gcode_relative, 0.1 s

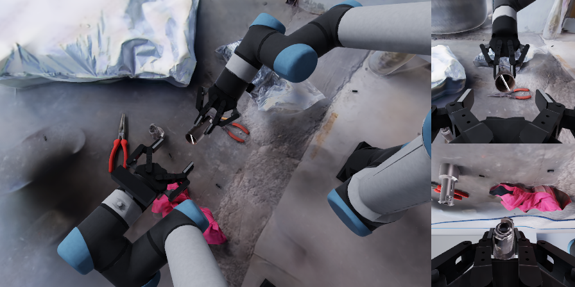R 462 -45 176, -1 90 -45, -100 0 1, 24. L 462 62 227, 0 -90 -44, -100 0 1, 85. Camera 334 71 860, 11 -14 -98, -79 -61 0

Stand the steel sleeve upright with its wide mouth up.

T1 G91 G1 X0.0 Y0.0 Z0.0 A0.0 B0.0 C0.0 S0.2
T2 G91 G1 X0.5 Y-0.2 Z0.5
